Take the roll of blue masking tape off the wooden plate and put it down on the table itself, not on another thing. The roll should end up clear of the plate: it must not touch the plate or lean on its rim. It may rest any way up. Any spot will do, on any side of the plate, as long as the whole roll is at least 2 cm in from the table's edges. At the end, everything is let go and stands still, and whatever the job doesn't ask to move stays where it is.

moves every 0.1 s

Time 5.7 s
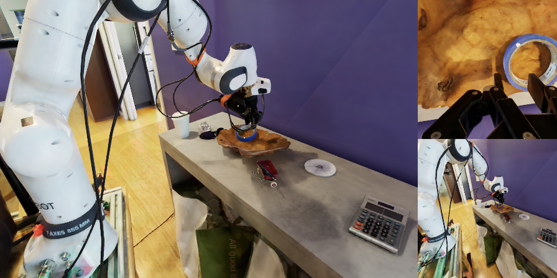C527 R536605482513595529445483582032e456484395

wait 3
R501511504
R502523508501500500500
R503523509
R504528511
R506528513
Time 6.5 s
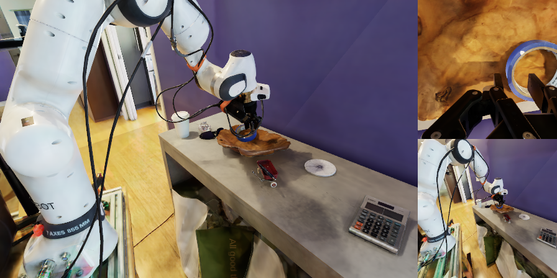C527 R536612482514595529445483582032e457487397

R507526515502500500500
R508523515
R508517513
R507514513
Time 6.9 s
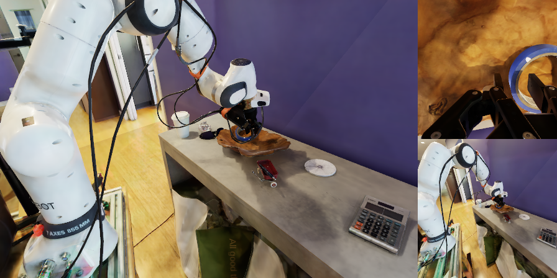C527 R536618484514595529445483582032e460491399

R506511512
R506511512
R505511511
R505512511
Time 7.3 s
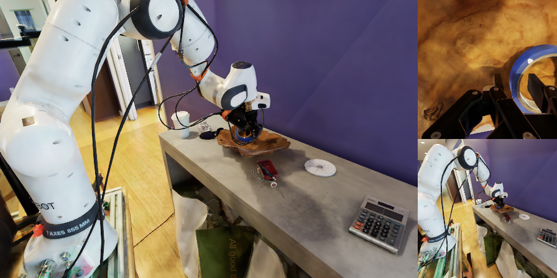C527 R537621485514594530445482582032e461493400

R505510510
R505507509
R505505508
R505503506501499501494
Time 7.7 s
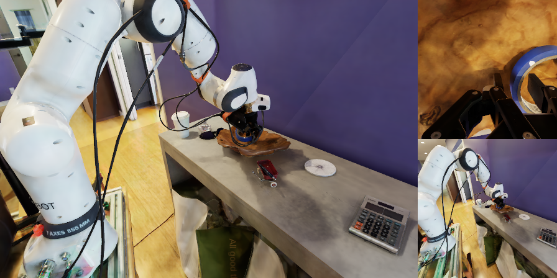C527 R537622486514594530445482582031e462495401

R504501506501499501494
R503501505501499501470
R501500503501499501474
R500500501500499501477
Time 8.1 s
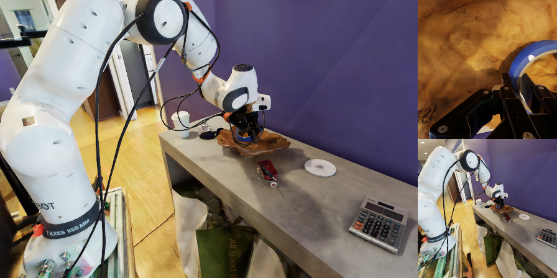C527 R538622488514594531445482582013e463496402

R499500499500499501486
R499500498500499501489
R499500498500499501489
R499500498500499501489
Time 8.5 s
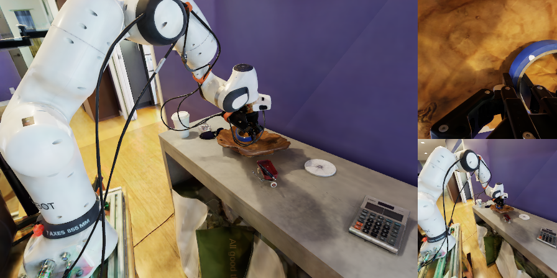C527 R538622488514594531445481582011e463496402

R499500498
R498500499
R498500499
R498500499
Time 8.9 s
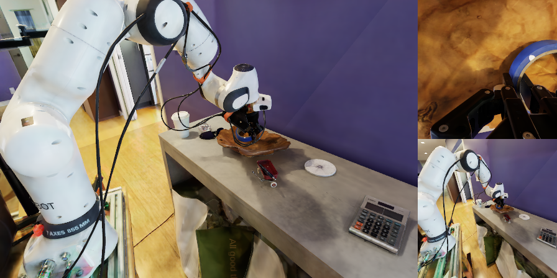C527 R539622488514594531445481581011e463496401

R498500499
R498500499
R498500499
R498500499
R497493497
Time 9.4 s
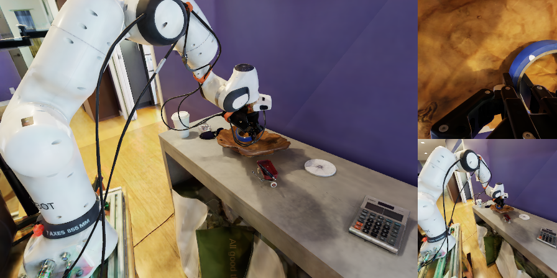C527 R539622488513594531445481581011e463496401

R496486495
R492472492498500501490
R489459489
R482447488495501502490
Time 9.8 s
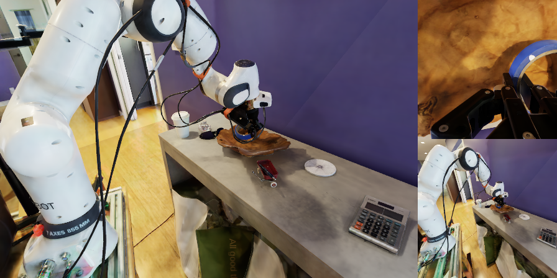C527 R537618487511595530444481581011e461493400

R475440487492501502490
R479453488492502501490
R485469490494503500490
R492485490496503498490
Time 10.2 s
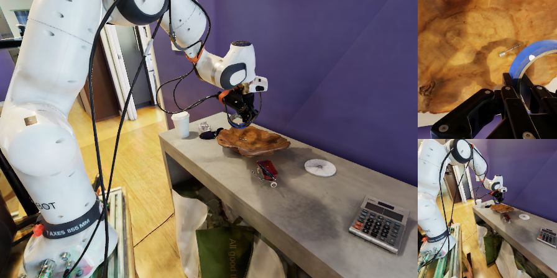C527 R532605487508596526444483581011e455485398

R498496489497503498490
R501499489498503498490
R502498491498503497490
R502496495499502497490
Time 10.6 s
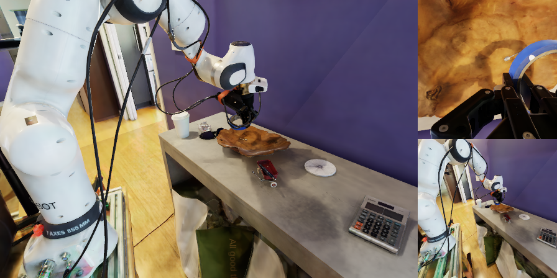C527 R532606484508597523445485582011e454485397

R500494499
R500494501
R500497501
R501499501
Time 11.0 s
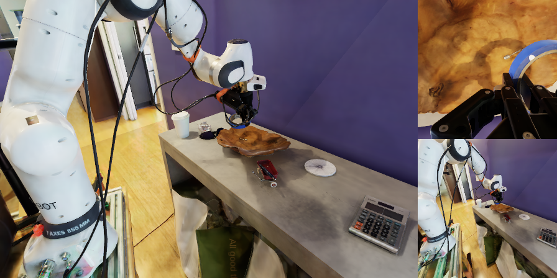C527 R531604484510597523445486583011e453483397

R502502500
R502502501
R502502501
R501501501
R501501502
R501501502
R501501502
R501501502
R501501501
R486501500498500501490
R471501499497500502490
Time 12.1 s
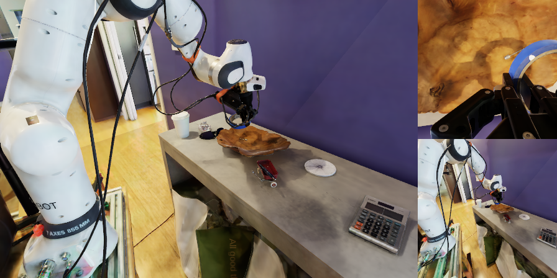C527 R530604484510597523445486582011e452483397

R471501498497500502490
R462499495495501502490
R458496491493501502490
R455494488492501503490
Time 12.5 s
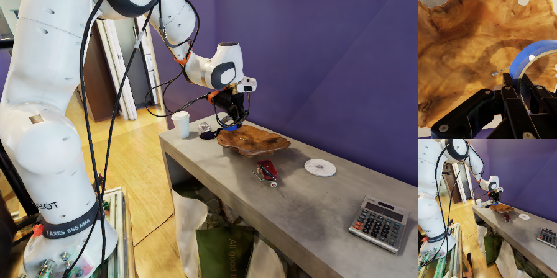C527 R521606486509598519445489583011e449481398

R450493486491501504490
R447493484490501504490
R449493483490501504490
R448495483490502504490
